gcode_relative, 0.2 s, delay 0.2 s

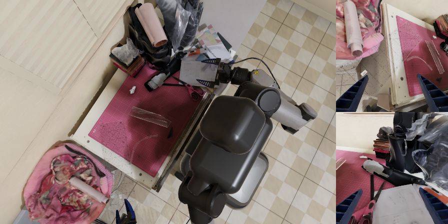R 244 -313 125, 93 27 -26, 28 -96 1, 102. L 224 477 153, 68 -44 -58, -8 -84 54, 88. Camera 182 133 1205, 9 -15 -99, -85 -52 0

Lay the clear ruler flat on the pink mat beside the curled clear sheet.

T2 G91 G1 X-8.5 Y24.7 Z-28.6 A-9.3 B8.5 C4.6 S72.9
